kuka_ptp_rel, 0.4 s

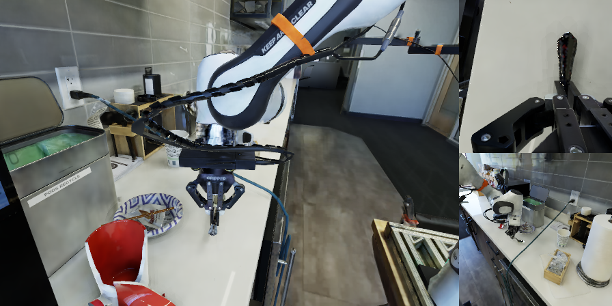R joints 2 13 1 -127 15 136 64, 529 62 31, -8 19 -98, 96 29 -2, 9. Camera 370 468 387, 28 -87 -40, -94 -33 5

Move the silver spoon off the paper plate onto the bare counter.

PTP_REL {A1 0.07, A2 0.67, A3 0.05, A4 -0.46, A5 0.15, A6 1.46, A7 -0.45}
GRIP(0.0)
